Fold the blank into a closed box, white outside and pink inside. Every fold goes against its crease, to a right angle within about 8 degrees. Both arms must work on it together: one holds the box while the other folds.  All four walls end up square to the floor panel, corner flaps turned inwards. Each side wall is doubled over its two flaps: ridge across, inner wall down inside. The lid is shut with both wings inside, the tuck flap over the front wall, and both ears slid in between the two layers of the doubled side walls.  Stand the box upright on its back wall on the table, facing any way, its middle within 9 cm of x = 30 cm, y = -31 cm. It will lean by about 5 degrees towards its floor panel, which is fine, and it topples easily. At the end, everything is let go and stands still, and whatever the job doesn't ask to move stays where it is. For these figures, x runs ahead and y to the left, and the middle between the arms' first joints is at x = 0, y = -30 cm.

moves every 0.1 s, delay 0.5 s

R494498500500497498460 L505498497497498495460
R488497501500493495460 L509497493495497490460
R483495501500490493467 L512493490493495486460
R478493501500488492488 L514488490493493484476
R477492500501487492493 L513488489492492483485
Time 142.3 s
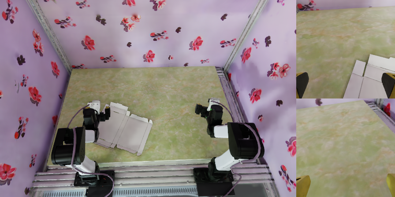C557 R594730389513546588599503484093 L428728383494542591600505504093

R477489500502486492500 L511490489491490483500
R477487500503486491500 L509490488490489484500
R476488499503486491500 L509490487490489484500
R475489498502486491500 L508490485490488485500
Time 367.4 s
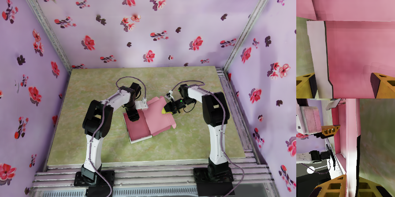C557 R523729374414541469539591513002 L480742377508600503533500405061

L499491488
L501493487
L499494488
L501498488
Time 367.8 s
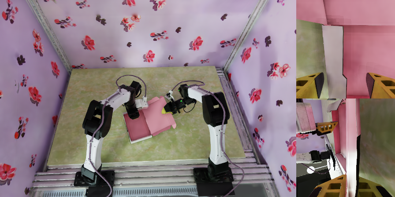C557 R523729374414541469539591513002 L481738379508600505533502405054

L502500490
L503501491
L503500493
L504500496
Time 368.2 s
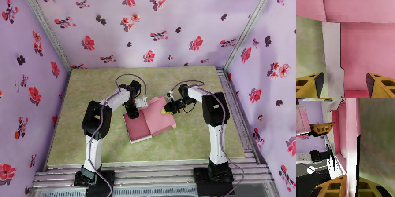C557 R523729374414541469539591513002 L480737377508600504532501405054

L504501497
L504500499
L503498500
L503496502
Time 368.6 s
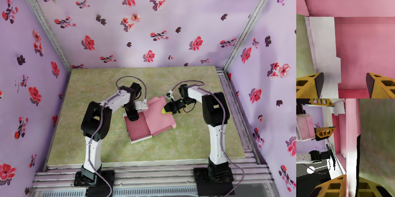C557 R523729374414541469539591513002 L480739374507600502532500405054

L502496501
L502496501
L502496501
L502496501
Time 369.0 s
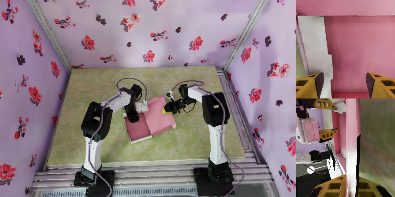C557 R523729374414541469539591513002 L480741373507600502532500405054

L502497500
L502498500
hold
hold
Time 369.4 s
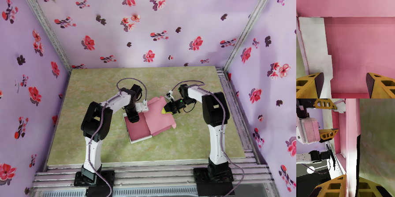C557 R523729374414541469539591513002 L481740373507600503532500405054

hold
hold
L499493504499500500490
L498487508499500500490
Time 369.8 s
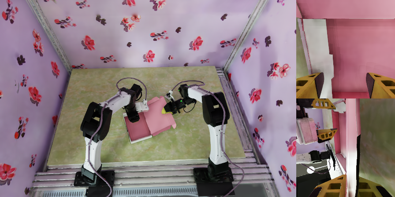C557 R523729374414541469539591513002 L481740373508600503532501405054

L494486522499500500494
L490490531
L486500529497500501500
L484516516493500503500
L487523503491502504500
L492522499492503503500
L493518502494503502500
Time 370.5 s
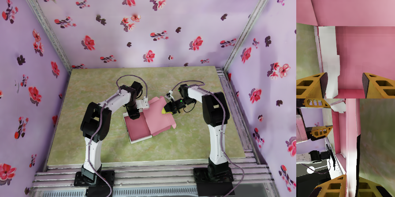C557 R523729374414541469539591513002 L482732379510599509532505405044

L494519503495502502500
L494522504495501502500
L494525503495501501500
L494527504495501501500
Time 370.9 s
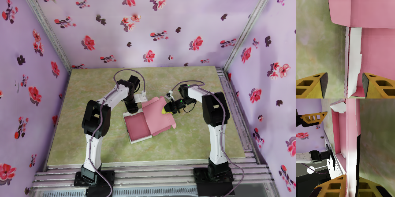C557 R523729374414541469539591513002 L479734384509599508533504406044

L494527506496501501500
L494528506496501501500
L494528506496501501500
L493525505496501501500
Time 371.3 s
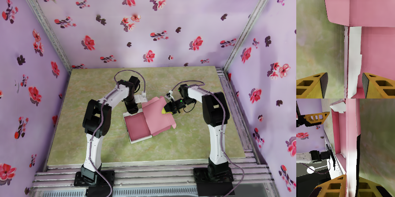C557 R523729374414541469539591513002 L479735384508599506533503406044

L493524506496501501500
L492523508496501501500
L492523509496502501500
L493520508497502501500
